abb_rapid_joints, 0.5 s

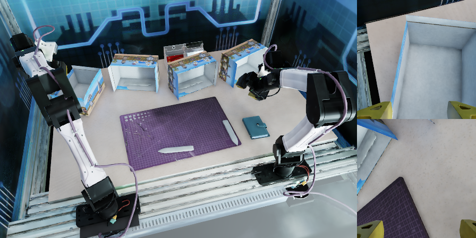R joints -7 72 40 -17 -19 36, 334 -287 111, 64 26 -72, -37 -72 -58, 57. L joints 22 116 105 -38 27 27, 522 432 201, 70 -20 -68, -27 -96 0, 42. Camera -438 176 856, 67 -16 -73, -24 -97 -1
T_ROB_R: MoveAbsJ [-6.9,72.5,39.9,-16.7,-19.2,36.1], vmax, fine, tool0;
T_ROB_R: g_MoveTo 56.8;
T_ROB_L: MoveAbsJ [22.2,115.5,104.9,-37.9,27.0,26.6], vmax, fine, tool0;
T_ROB_L: g_MoveTo 41.9;

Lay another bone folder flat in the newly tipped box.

T_ROB_R: MoveAbsJ [6.9,73.4,48.5,-44.1,-8.1,26.1], vmax, fine, tool0;
T_ROB_R: g_MoveTo 49.5;
T_ROB_L: g_MoveTo 42.8;
